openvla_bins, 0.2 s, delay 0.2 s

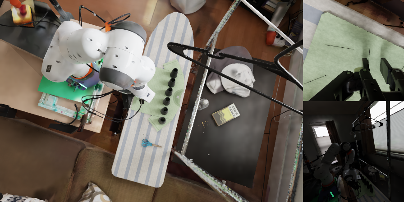R -69 -37 1284, -1 15 99, -16 -98 14, 21. Camera 1425, 0 -16 -99

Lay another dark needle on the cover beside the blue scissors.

128 128 129 128 128 128 64
